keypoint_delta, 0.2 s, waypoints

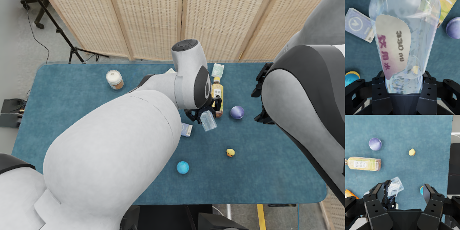R 227 440 201, -1 100 0, -3 0 -100, 61. L 135 668 252, 31 92 -25, 92 -22 34, 44. Camera 843, 1 93 37, 100 -1 0

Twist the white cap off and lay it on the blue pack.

R450520510502500504498500496 L436448485472510511544498549
